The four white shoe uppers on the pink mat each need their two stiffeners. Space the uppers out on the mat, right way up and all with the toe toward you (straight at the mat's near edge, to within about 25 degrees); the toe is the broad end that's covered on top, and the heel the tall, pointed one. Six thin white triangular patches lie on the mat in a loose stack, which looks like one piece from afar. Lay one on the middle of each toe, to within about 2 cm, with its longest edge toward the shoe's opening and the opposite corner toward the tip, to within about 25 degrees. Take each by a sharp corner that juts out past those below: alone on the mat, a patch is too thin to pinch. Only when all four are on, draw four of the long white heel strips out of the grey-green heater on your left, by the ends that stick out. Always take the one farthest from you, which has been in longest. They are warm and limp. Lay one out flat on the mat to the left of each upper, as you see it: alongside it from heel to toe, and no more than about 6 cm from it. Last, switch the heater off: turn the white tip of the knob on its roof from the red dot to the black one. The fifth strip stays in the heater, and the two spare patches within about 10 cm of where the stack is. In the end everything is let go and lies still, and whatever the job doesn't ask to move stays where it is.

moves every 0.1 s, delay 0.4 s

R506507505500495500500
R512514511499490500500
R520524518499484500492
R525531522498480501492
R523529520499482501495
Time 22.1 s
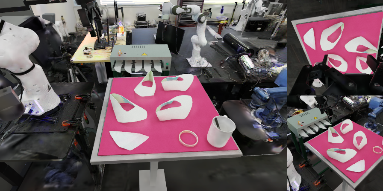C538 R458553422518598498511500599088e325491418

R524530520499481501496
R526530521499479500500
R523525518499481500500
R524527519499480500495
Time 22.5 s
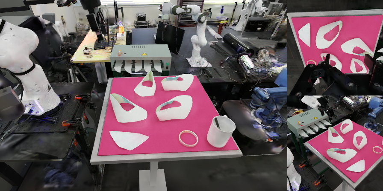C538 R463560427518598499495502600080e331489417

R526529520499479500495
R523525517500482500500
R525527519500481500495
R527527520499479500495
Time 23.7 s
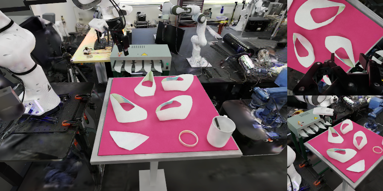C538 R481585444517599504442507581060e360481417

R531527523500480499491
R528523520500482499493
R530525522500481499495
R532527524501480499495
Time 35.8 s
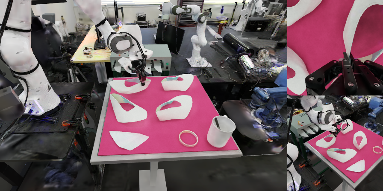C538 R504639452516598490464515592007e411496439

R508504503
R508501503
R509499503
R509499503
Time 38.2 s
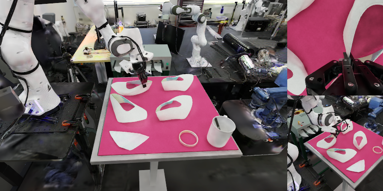C538 R506642452519598491464516592007e413498440

hold
hold
hold
hold
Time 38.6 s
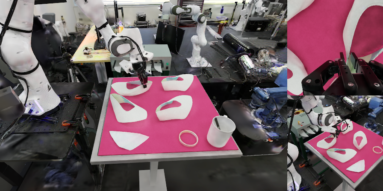C538 R506642452519598491464516592022e413498440

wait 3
R497487500
R494473502
R496453506500499501500
R496437510499498503500
R509447512499495506500
R524463513499493508500
R537483514499492509500
R532497511499494507500
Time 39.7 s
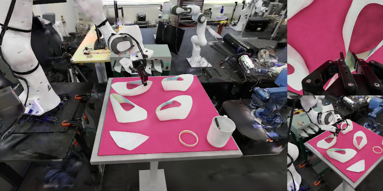C538 R506635454519598491464515592022e410496440

R537506513500494508500
R541511515500493509500
R547510518500492510500
R540508514500494508500
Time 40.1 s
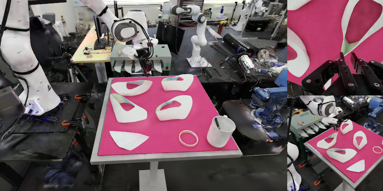C538 R513624458515599492456513589022e409495438

R543508515501493510500
R541507515502491511500
R542506516502491511500
R538505513502492510500
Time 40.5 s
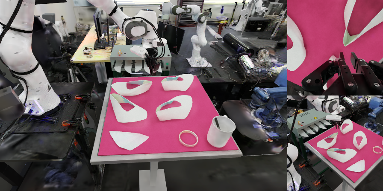C538 R521625461509599493450511586022e416500440

R533506511503492510500
R529506510503492510500
R526505508504492510500
R523504507503493509500
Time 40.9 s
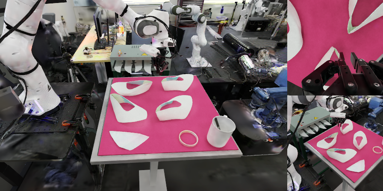C538 R532626465501600494441505581022e426510441

R520503505503494508500
R518503505504494509505
R517502504504493510505
R517502503505492511500
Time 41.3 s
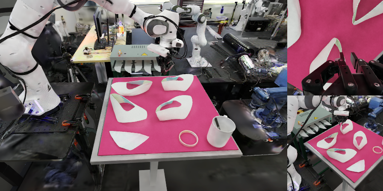C538 R537628468493600495434499575022e433520442

R517502501505492510500
R515503500504495507500
R512503498503498504500
R509503497502500502500
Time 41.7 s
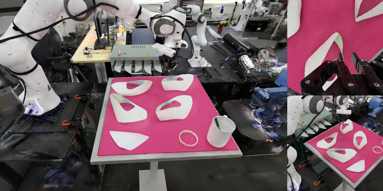C538 R540628470485599496428491569027e438530441

R505500497
R503498496502502502500
R502497495502502502500
R503497494
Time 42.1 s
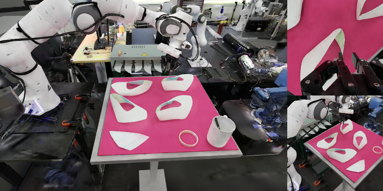C538 R543629471480598497425487564027e442540441

R503498496
R502499498
hold
R499500502
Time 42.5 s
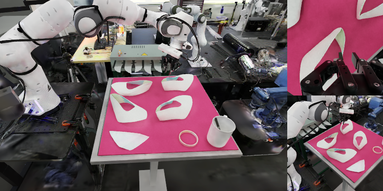C538 R543629471479598499425485564027e443542441

R499500502
hold
hold
hold
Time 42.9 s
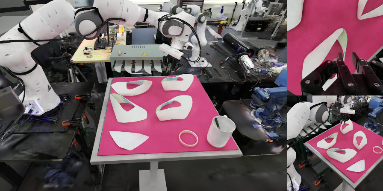C538 R544628470479598500426484565027e444544439

R498509499
R496519498
R494532498
R493543498
R494539498
R495531498
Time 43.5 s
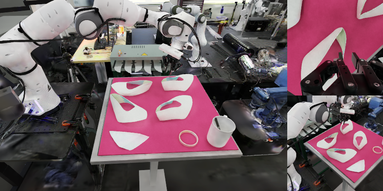C538 R543629470478598500426483565027e444544440

R497517498
R499507499
hold
hold
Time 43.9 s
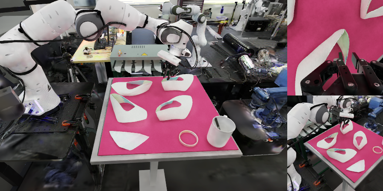C538 R541641470477597500426483565027e444545440

R501500499499500498473
R499499498499500498473
R497499497499500499477
R496499497499500500486
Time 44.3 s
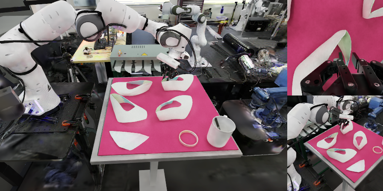C538 R541643470477597500426483565027e444546440

R496499496499500500493
R498500497499500500494
R499500497499500500494
hold
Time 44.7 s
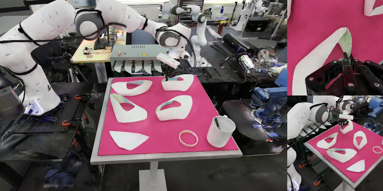C538 R541643470479598500426484565006e444544440

hold
R502500500
R502500500
R502490501
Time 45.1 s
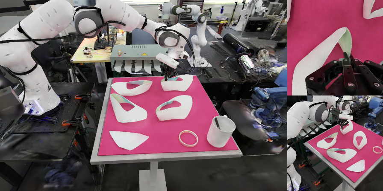C538 R540642470479598500426484565006e443542440

R502480501
R501463501
R500450501
R496441500
R495438500
R495456500
